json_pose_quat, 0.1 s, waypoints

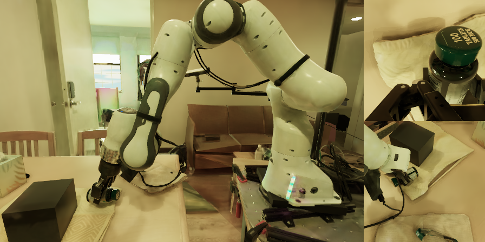R 640 79 39, 35 0 -94, -3 100 -1, 50. Camera 259 616 460, 16 -96 -22, -99 -16 2
{"arm": {"position": [0.640, 0.079, 0.039], "rotation": [0.176, -0.014, 0.984, -0.001], "gripper": 0.050}}

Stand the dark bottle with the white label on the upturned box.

{"arm": {"position": [0.635, 0.081, 0.084], "rotation": [0.152, -0.062, 0.986, -0.032], "gripper": 0.011}}
